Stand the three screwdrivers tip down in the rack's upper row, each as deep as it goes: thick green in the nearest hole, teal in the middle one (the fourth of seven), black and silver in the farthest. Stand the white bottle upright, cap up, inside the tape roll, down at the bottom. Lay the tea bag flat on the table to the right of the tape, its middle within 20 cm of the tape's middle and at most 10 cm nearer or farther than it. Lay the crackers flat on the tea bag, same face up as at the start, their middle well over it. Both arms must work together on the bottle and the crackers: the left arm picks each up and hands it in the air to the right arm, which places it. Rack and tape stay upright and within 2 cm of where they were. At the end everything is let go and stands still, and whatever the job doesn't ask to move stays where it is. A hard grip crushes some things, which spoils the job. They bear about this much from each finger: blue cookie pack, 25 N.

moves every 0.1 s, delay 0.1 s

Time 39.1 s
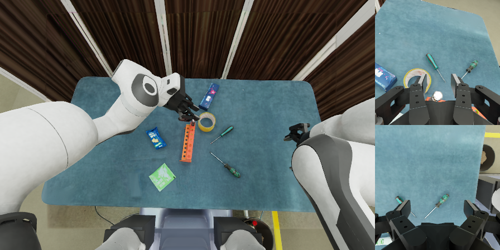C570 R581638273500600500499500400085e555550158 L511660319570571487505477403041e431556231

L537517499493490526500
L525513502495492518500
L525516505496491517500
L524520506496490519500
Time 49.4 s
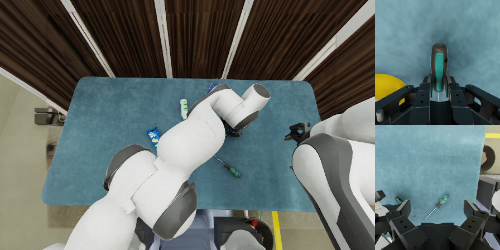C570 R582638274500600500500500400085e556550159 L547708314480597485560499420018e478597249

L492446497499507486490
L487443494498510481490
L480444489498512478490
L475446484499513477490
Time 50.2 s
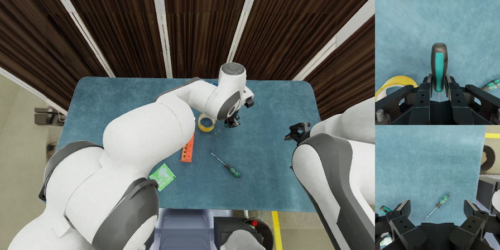C570 R582638274500600500500500400085e556550159 L546685318519597484543477413018e460576247

L465458472506514477490
L464461472507513477490
L461465471508513478490
L460468470509513479490
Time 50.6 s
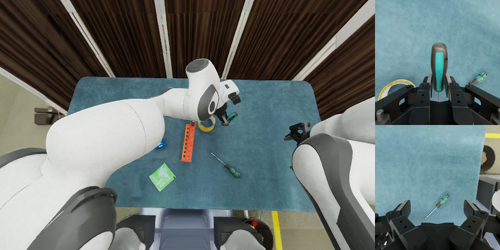C570 R582638274500600500500500400085e556550159 L540673316544588483526469409018e447566242

L458471470510512479490
L458474470511512479490
L457478469512511480490
L457482468512511480490
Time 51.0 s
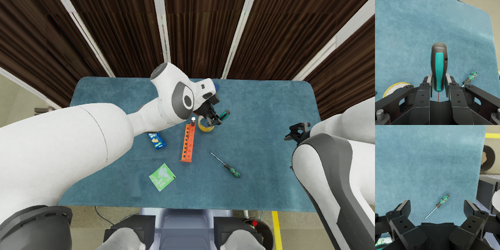C570 R582638274500600500500500400085e556550159 L530664314565574485511471405018e437559235

L458484465512511480490
L459485464512511479490
L459488464512511479490
L459490464512510479490
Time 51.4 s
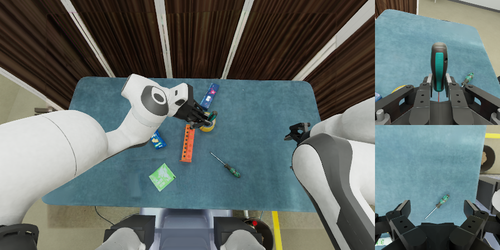C570 R582638274500600500500500400085e556550159 L519659311581558488500481402018e431555229

L462494466512509479490
L467497467511508481490
L476499470509507486490
L483503473507506489490
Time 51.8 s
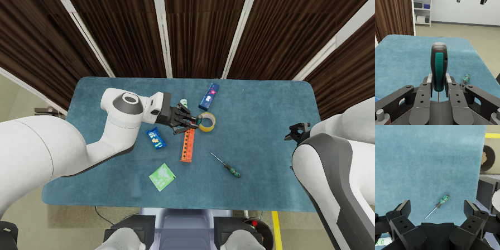C570 R582638274500600500500500400085e556550159 L507657307591541489492492401018e426554227

L490506475505505491490
L493508477504505492490
L496506479503505494490
L498506480502504495490
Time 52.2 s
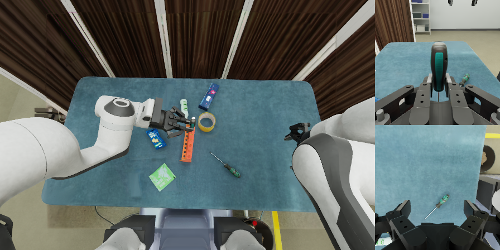C570 R582638274500600500500500400085e556550159 L503659305593535490490498401018e423555227

L499506481501504496490
L500507481501504497490
L500508482501504497490
L500508482501504498490
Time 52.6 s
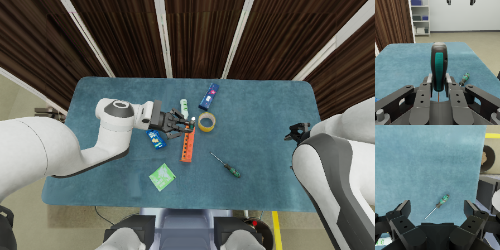C570 R582638274500600500500500400085e556550159 L503661305594533490490499401018e422556229

L500508482501504498490
L500506483501504499490
L500504483501504499490
L500503484501504500490
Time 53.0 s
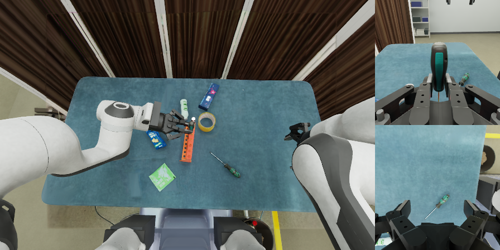C570 R582638274500600500500500400085e556550159 L502662304594531490490498401018e421557231

L500502484502504500490
L500502484502504500490
L500502484502504500490
L500501485501503500490
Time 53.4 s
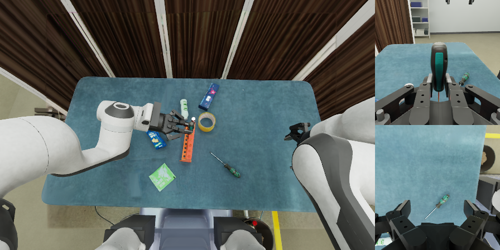C570 R582638274500600500500500400085e556550159 L502663304594531489489499401018e421557231

L500500487500503500490
L500498490
L499497494
L499496497
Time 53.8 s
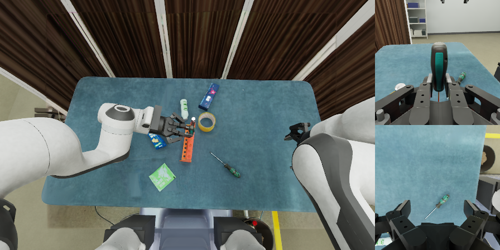C570 R582638274500600500500500400085e556550159 L503664301594531487487499401018e421557231

L499497499
L499498500
hold
hold
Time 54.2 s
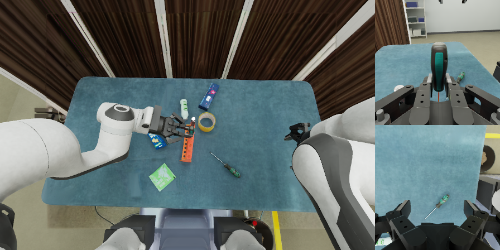C570 R582638274500600500500500400085e556550159 L502663300594531487486500401018e421556229

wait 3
L501501500
L502501500
L503501499
L503502499
L503501500
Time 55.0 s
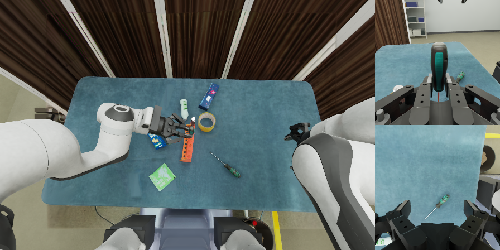C570 R582638274500600500500500400085e556550159 L503663300594531487486500401018e421556229

L502501501
L502501502
L501501502
L501501502
L501501502
L501501502
L501501502
L501501502
L501501502
L501501502
L501501502
L501501502
L501501502
L501501502
L501501502
L500501502
L500501502
L500501502
L500500502
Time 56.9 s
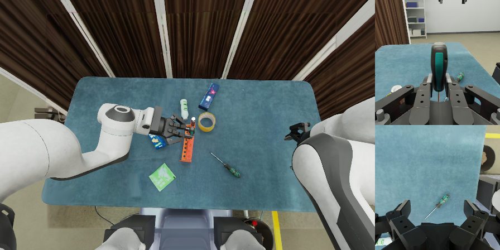C570 R582638274500600500500500400085e556550159 L503663299594531487486499401018e421556230

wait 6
L500501500
L500501500
L500502500
L499503500
L499503499500500501490
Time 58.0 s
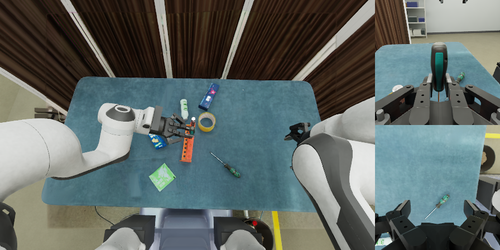C570 R582638274500600500500500400085e556550159 L503663300594531487487499401018e421556230

L499503499
L499503499
L499503499
L499503498499501500490
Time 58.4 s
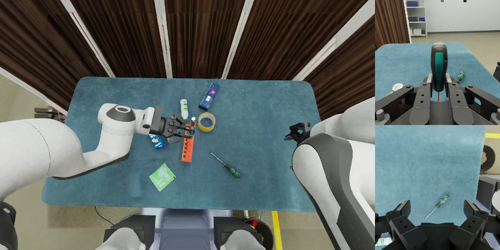C570 R582638274500600500500500400085e556550159 L503664300594532487487499401018e421557230

L499504498
L499504498
L499505498
L499506498
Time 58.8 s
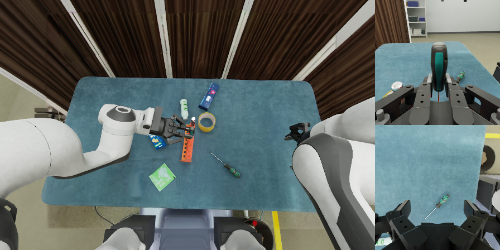C570 R582638274500600500500500400085e556550159 L503665300594531487487498401018e421557231

L499507498
L499507497
L499506497
L498504497
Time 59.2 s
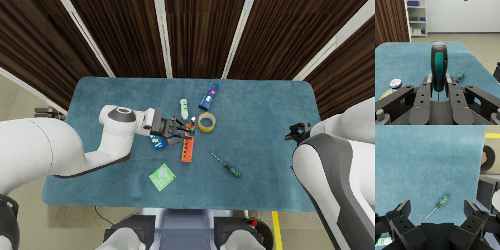C570 R582638274500600500500500400085e556550159 L503667300594531487488497401018e420558232

L498503498
L498502498
L498502498
L499502498
